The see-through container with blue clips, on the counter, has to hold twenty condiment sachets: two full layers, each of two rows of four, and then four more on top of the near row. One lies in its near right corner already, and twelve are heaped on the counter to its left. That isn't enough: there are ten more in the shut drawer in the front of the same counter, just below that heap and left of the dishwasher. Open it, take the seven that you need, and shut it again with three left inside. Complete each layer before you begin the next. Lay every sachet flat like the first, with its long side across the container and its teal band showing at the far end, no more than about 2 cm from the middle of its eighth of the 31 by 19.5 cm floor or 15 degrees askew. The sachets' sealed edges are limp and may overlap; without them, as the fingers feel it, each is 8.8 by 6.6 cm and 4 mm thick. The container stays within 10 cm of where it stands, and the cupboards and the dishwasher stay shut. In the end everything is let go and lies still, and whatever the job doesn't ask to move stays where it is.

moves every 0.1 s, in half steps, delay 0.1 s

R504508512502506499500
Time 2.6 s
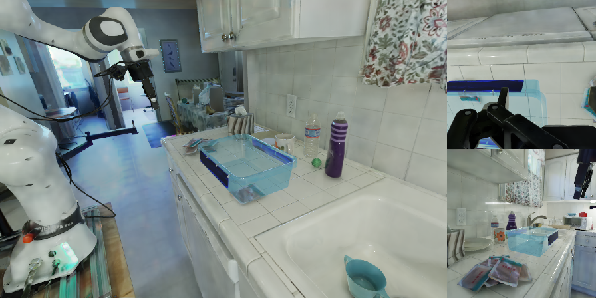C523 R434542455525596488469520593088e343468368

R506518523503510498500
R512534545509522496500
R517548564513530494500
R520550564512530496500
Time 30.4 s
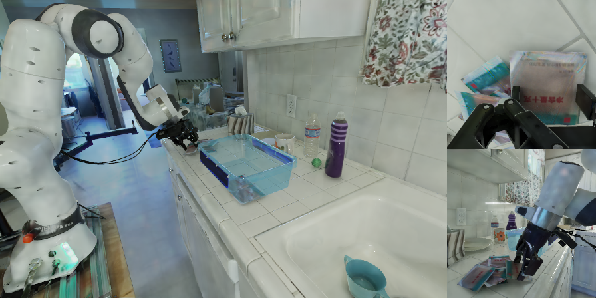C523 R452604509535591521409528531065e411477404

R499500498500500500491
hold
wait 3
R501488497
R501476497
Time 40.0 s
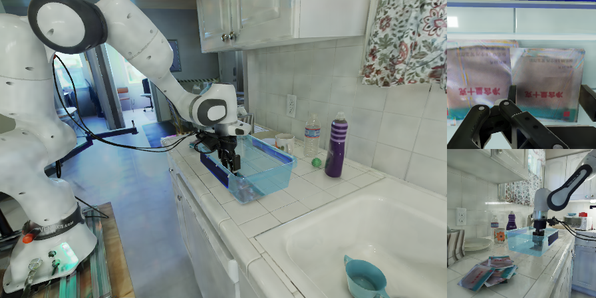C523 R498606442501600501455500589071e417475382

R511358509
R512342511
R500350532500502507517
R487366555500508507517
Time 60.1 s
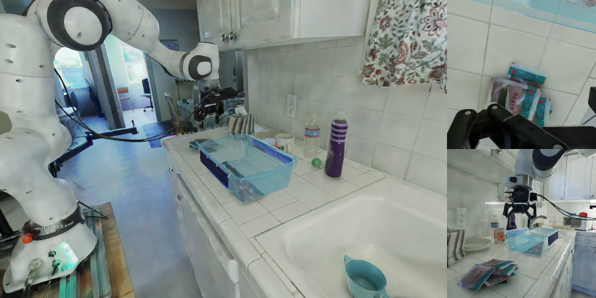C523 R478573493493599512425503434088e412474394

R503530561506440498500
R504532558506440498500
R505534557504442499500
R504534555506442501500
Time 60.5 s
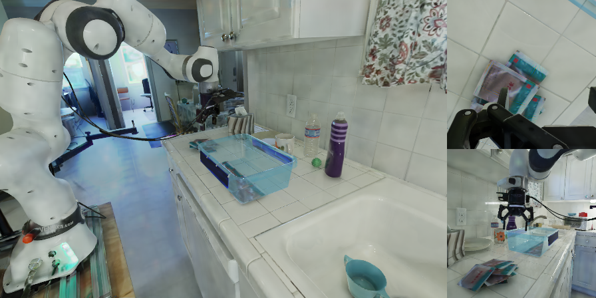C523 R476576498492599510447504415088e417478396

R505534557506440501500
R505536557507440503500
R504538558507440503500
R503538557507442503500
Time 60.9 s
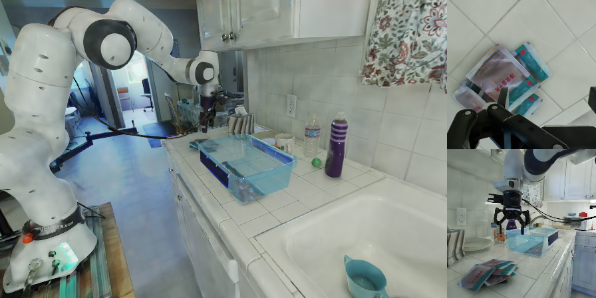C523 R475580503490599507473504404088e422482399

R503540557508442502500
R503540557508442502500
R503540557508440504500
R502538555508442504500
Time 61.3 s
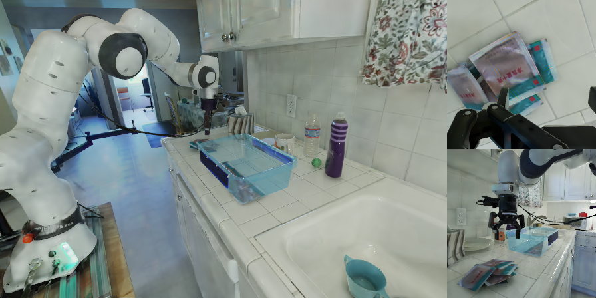C523 R474584507488599505501505400088e426487402

R504532548508458504500
R506530544508462504500
R506528540507466503500
R506526540507466503500
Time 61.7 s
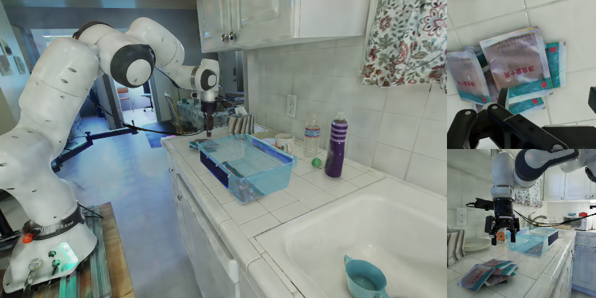C523 R473588511487599503523506403088e429492405

R505526538505470504500
R503526537505472504500
R503526537505472504500
R503526537508472504500
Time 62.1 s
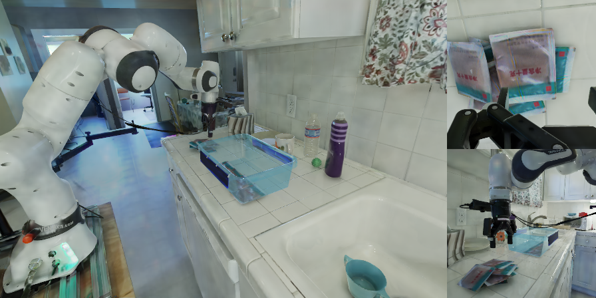C523 R472590513486599502536507407088e431495407

R506524533507478503500
R507520527505486504500
R506516523505492504500
R506514523505494504500
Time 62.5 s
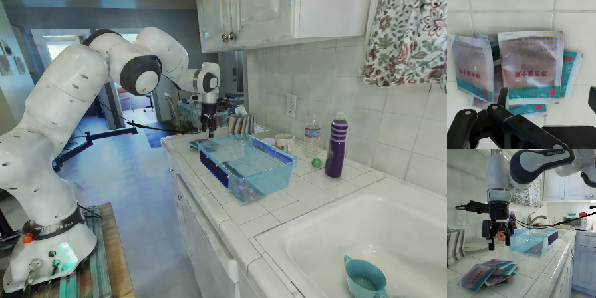C523 R472591515485599502543508410088e432497409

R506514520504494502500
R505514521504494502500
R504514517504496502500
R502510513
